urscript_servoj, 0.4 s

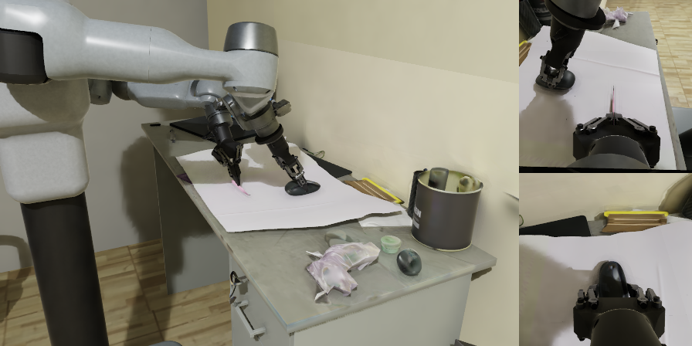R joints 21 75 -77 80 141 -5 63, 607 18 22, 50 -2 -87, -3 -100 0, 58. L joints 24 -42 18 -93 -10 27 63, 452 100 22, 6 -64 -77, -100 -10 0, 3. Camera 57 -1000 516, 36 86 -37, 92 -39 -1
servoj([0.3711, 1.3140, -1.3503, 1.4016, 2.4567, -0.0841, 1.1053]) # right
rq_move(89) # right
servoj([0.4236, -0.7393, 0.3167, -1.6194, -0.1801, 0.4637, 1.0946]) # left
rq_move(246) # left

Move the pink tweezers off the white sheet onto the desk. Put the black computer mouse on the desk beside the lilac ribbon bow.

servoj([0.4000, 1.2930, -1.3375, 1.4371, 2.4754, -0.0964, 1.1274]) # right
rq_move(204) # right
servoj([0.4064, -0.7207, 0.3041, -1.6459, -0.1926, 0.4903, 1.1164]) # left
rq_move(255) # left
